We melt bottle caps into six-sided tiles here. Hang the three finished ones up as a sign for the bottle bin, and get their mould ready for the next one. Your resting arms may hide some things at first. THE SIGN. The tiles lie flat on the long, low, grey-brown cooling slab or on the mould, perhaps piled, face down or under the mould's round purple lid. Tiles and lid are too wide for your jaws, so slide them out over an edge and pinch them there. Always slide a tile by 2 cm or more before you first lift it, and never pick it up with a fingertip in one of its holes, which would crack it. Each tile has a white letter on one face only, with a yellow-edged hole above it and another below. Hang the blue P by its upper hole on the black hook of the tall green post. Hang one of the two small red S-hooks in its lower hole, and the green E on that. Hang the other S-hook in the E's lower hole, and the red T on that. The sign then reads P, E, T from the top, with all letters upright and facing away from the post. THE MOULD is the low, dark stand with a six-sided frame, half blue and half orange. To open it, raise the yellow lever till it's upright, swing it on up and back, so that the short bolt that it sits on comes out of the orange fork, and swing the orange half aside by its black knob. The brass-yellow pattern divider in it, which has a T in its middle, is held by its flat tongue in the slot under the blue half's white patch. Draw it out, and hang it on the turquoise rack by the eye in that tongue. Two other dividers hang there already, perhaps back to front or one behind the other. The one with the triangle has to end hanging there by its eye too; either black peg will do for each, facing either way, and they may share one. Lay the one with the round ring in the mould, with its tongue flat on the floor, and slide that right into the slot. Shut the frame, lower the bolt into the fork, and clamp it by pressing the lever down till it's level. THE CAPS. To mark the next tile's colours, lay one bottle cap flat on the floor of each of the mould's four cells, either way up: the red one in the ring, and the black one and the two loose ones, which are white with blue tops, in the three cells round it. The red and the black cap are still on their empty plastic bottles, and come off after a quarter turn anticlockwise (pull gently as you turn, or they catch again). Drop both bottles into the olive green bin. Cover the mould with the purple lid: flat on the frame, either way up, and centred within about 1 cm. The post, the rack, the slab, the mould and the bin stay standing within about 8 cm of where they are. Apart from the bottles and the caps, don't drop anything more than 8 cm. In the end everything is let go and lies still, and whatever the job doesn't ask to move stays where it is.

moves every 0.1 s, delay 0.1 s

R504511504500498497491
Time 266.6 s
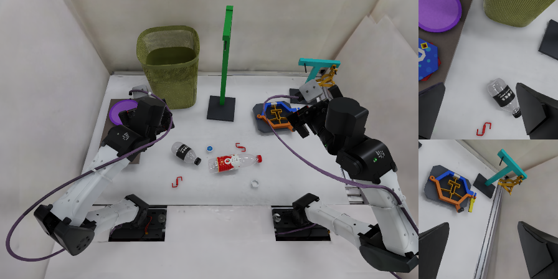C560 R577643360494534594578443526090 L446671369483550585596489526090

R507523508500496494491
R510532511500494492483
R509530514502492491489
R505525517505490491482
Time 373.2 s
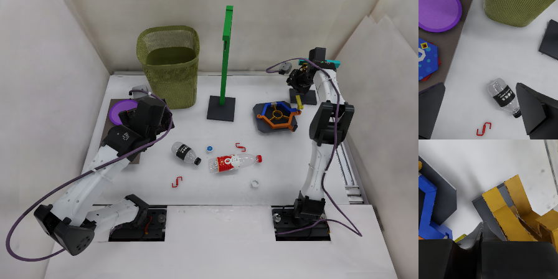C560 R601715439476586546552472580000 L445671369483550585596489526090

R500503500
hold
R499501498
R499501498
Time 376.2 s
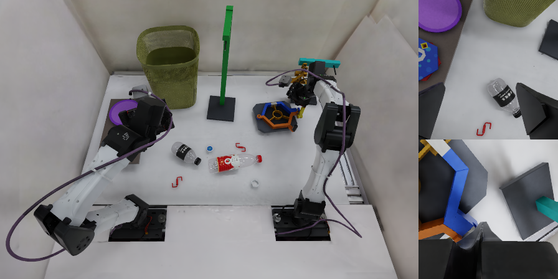C560 R601722425477588541553476581000 L445671369483550585596489526090

R505473480506498501500
R507478477506499500500
R508483472505499500500
R508489470505499500500
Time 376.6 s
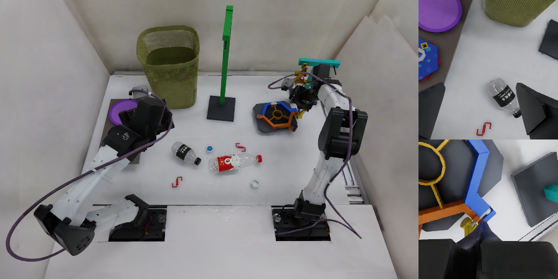C560 R601718414476588542553476581000 L445671369483550585596489526090

R508491472505498500500
R508495478506498500500
R507499482506498500500
R505498490505498500500
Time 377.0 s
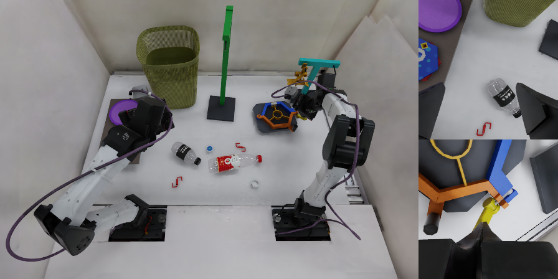C560 R603719405476587543553475581000 L445671369483550585596489526090

R505501493504498500500
R504502496504498500500
R504503495504499500500
R504503496504499500500
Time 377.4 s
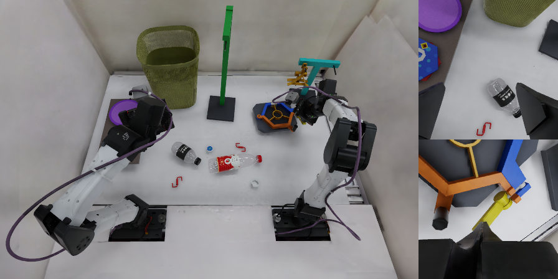C560 R603722402476587542553475581000 L445671369483550585596489526090

R504500500505499500500
R504498502505499500500
R504498503505499500500
R504501503504499500500
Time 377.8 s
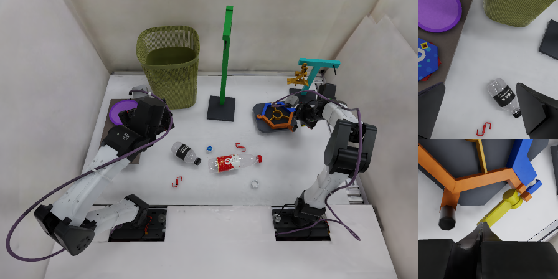C560 R603724400476587543553475581000 L445671369483550585596489526090

R504504503503499499500
R504506502
R504506502
R504506500
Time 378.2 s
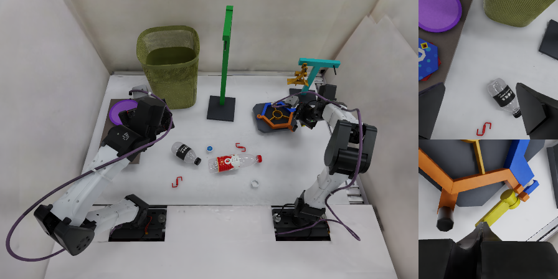C560 R603724401476586546553472580000 L445671369483550585596489526090

R503506499
R503506499
R503506499
R503506498
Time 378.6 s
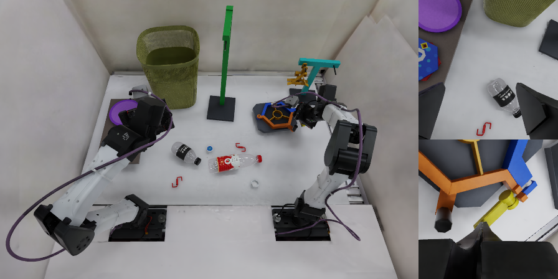C560 R603724401476585546553471580000 L445671369483550585596489526090

R503505498
R503506498
R502505497
R502506497
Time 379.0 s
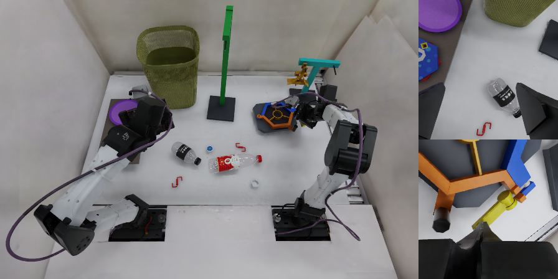C560 R604724401475585547552470580000 L445671369483550585596489526090

R502505497
R502505497
R502505497
R502500496 L510505497498508502500
R503494495 L520509494496515504500
R503488493 L529514491494522506500
R504482492 L535518489492526507500
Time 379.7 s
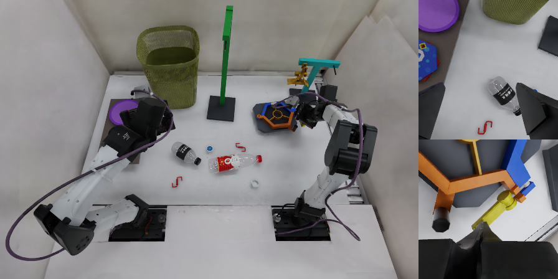C560 R604724401475585547551470581000 L449672368489551585598492518090

R503476492 L535519489492528508500
R503471493 L536518490492529508500
R501472497 L537520490492529508500
R500471502503500499500 L538520490492529508500
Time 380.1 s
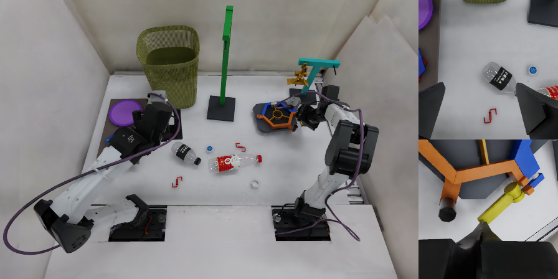C560 R605725396474588540553478582000 L458676366505558582600499494090

R500468510507499498500 L539520489492530508500
R501467514509499498500 L538520489492530508500
R501467515510499498500 L538519488492530507500
R502467516510499498500 L538518488492530507500
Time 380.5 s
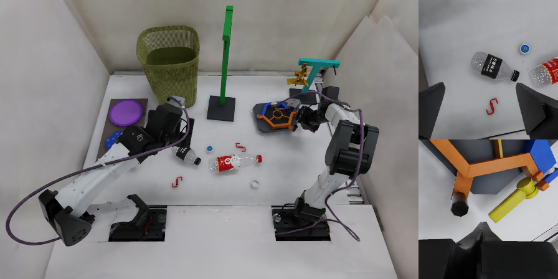C560 R604725395474589538553480582000 L468682364520565573595506469090

R501469515510499498500 L539518488493530506500
R500478511507499499500 L540517489493530506500
R499491504503499500500 L542517490494530505500
R498501501 L544518491494531504500
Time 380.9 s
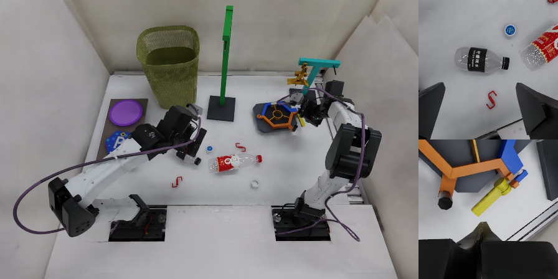C560 R606716399476586546552471580000 L477689361531574560583510445090

R497505499 L546518493494531503500
R497504499 L547517494494531502500
R497504499 L549518496495530502500
R498504499 L550519496495530501500
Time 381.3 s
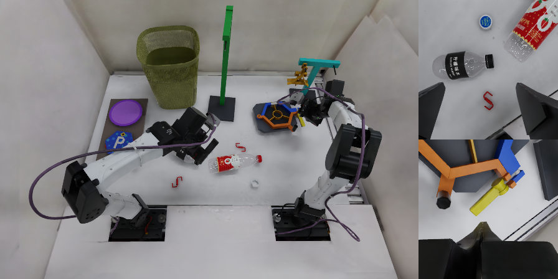C560 R606716399476586546552471580000 L488698359538582543566509425090

R498504499 L539511497497524499500
R498504499 L539511496497524499500
R498504499 L540512496496524499500
R499504500 L536507497497521499500
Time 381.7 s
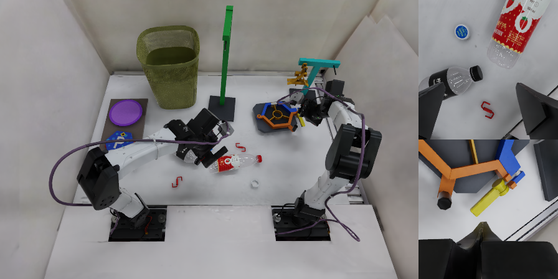C560 R605716399476585546552471581000 L498705358542586530549507413090

R500504499 L536512496496521500500
R500504499 L532511494496520500500
R500503499 L534510494496520499500
L527507494497516499500
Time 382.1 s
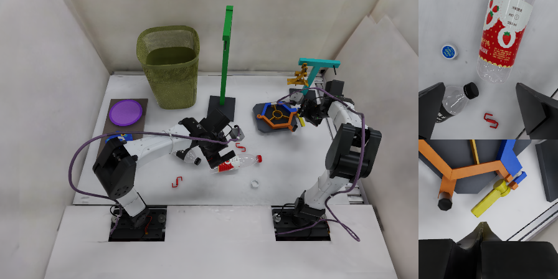C560 R605717399475586545552472581000 L506711358542588520534505406090

L523506493497514498500
L521502494497513498500
L522502495497513498500
L520503494497512498500
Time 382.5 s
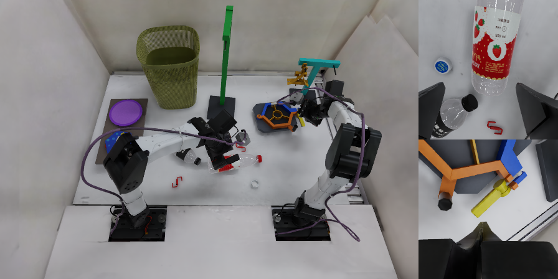C560 R605717399475586545552472581000 L511714358543589514525504403090

L516504492496511499500
L515503491496510499500
L516502492496510499500
L515502491496510499500
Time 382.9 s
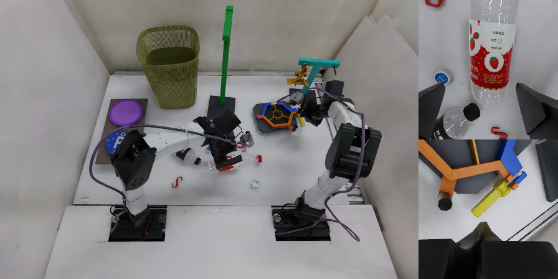C560 R605717399475586545552472581000 L514716358543590511519503402090

L512502490496508500500
L509500490496507499500
L507498491497505499500
L506497491497505499500
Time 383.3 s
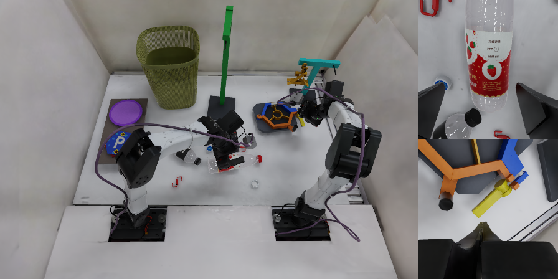C560 R605717399475586545552472581000 L515718358543590508515502401090

L505497491497504499500
L505497491497504499500
L505498492497503499500
L503499494498502499500
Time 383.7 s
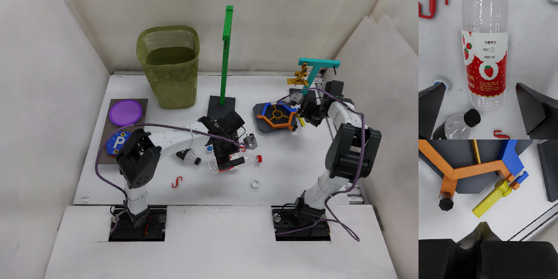C560 R605717399475586545552472581000 L516717357544590506513500401090

L501500497
hold
hold
hold
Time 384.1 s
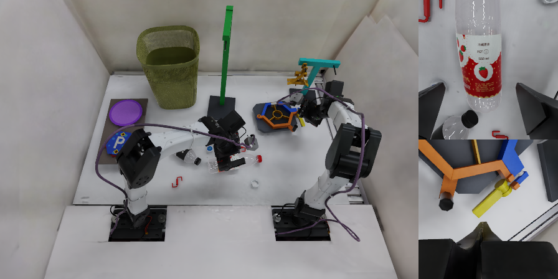C560 R605717399475586545552472581000 L517717356544590504512499401090

hold
L503509502
L507517503
L510524504
L513527504
L512524504
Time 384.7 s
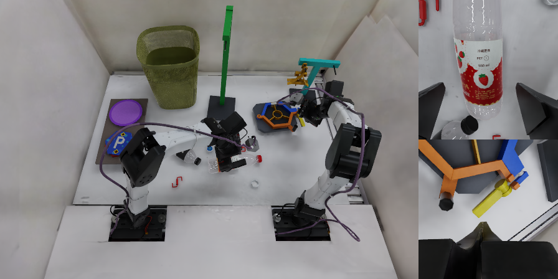C560 R605717399475586545552473581000 L519722356543590503511498401090

L510521503
L508518503
L504514502
L503514501
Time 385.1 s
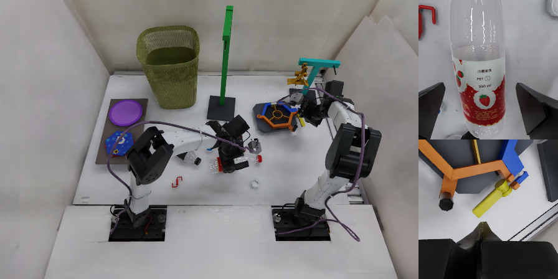C560 R605717399475586545552473581000 L522726357544590504510499401090

L502514501
L502515500
L502517500
L502517500
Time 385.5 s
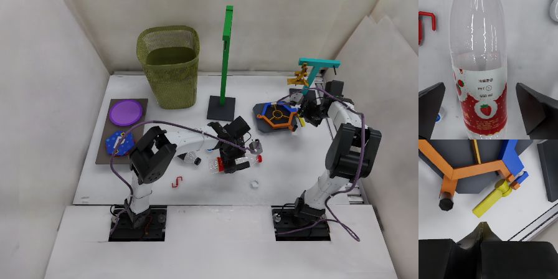C560 R605717399475586545552473581000 L523727357545589504510499400090

L500513500
L499510500
L498507500
L498507499
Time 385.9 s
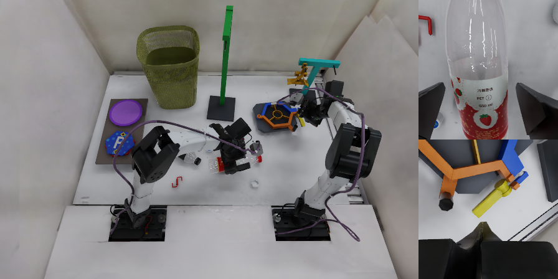C560 R605717399475586545552472581000 L524729357544589504509499400090

L497507499
L497507499
L497506500
L499503501
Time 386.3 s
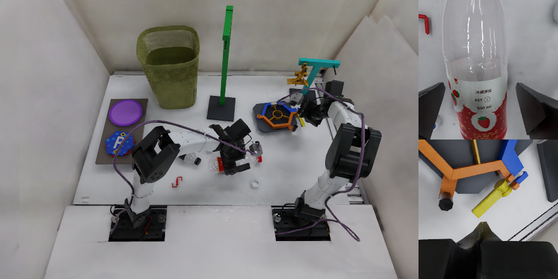C560 R605717399475586545552472581000 L523731357544590503511498401090

L500501502
hold
hold
hold
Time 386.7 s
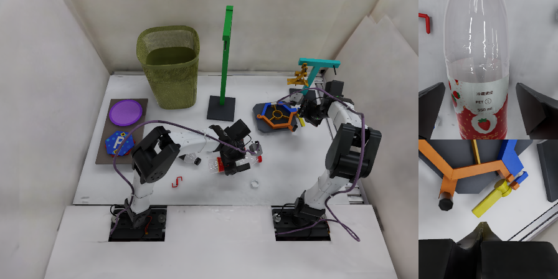C560 R605717399475586545552472581000 L524731357544589505512499401090

L499500500499500501460
L499500500499501501460
L499500499499501501460
L500499500499501500460
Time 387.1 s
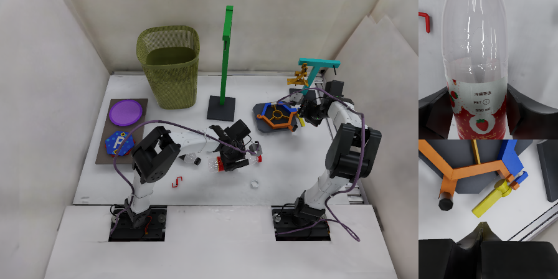C560 R605717399475586545552472581000 L523731357544590505512499401055

L500499500500501500460
L500498500500501500460
L500499500500500500460
hold
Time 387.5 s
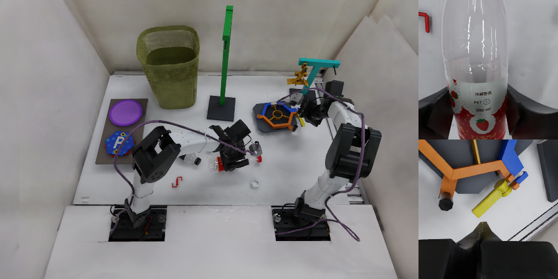C560 R605717399475586545552472581000 L523732357544590505512499401055

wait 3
R495488493499503502514 L500493500
R489476485498506505507 L500487500
R484465478498508507506 L500482500
R481454473498510509500 L502477501
R477448472499510510505 L503473502
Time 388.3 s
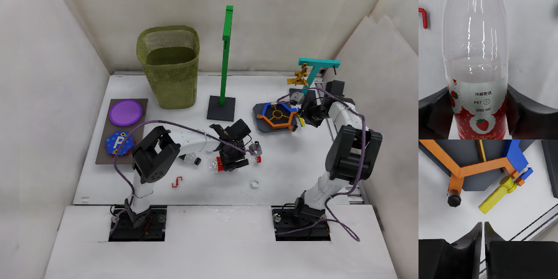C560 R604713394475586545557476578004 L522730357542591503512498401055

R475448472498510511505 L504470502502500497490
R473450472497510512508 L504468503502500497490
R473451471496510513505 L504467502502500496490
R473452470496510513500 L504466502502500496490
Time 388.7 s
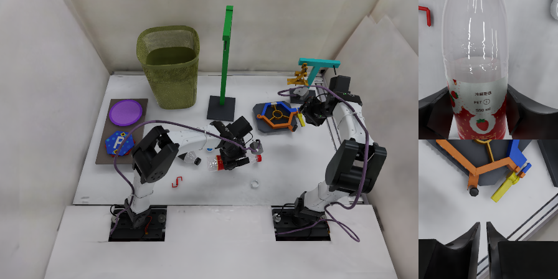C560 R598700388472584546566482573013 L523726357540592502512497401055

R468450467494511514505 L501458505507499490490
R463447464493513516500 L498450507512499484490
R456448464491515518506 L495443510516498478490
R453451463489516520500 L494442513519497475490
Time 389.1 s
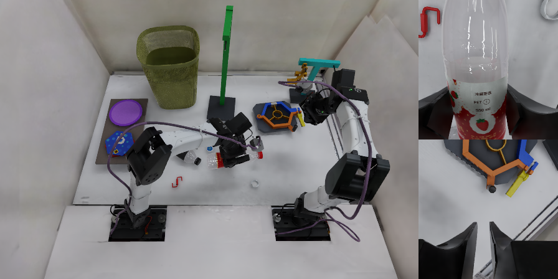C560 R590687381468583546575492566018 L521717356547588507512501401055

R451455463487518521505 L499447517520497474490
R451458464485519521500 L501453521520496474490
R453461465486519520505 L503459521520497476490
R456462467486518520500 L503462522520497476490
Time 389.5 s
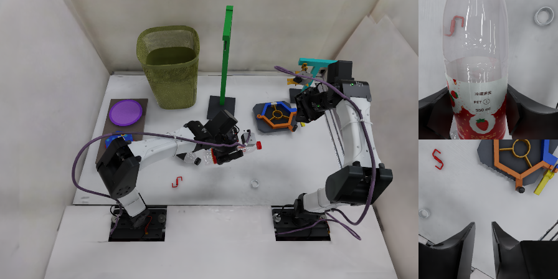C560 R578677374462582543582509556023 L518705357561577518516511402055

R465468471489515516500 L505466520518497479490
R466467472489515516500 L506467521518497479490
R465467472489515516500 L507467521519497479490
R468468475491513514500 L506469520518497481490
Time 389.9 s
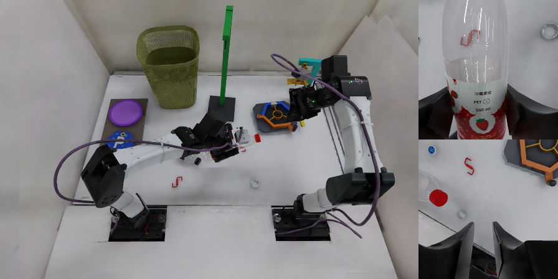C560 R566669368455580539587528541025 L518699360573562529520520404055

R467467475491514515505 L505468520519496479490
R466466474491515515505 L505465522520496478490
R470469476492513514500 L503467520518496479490
R466467478492513514507 L503464522519496478490
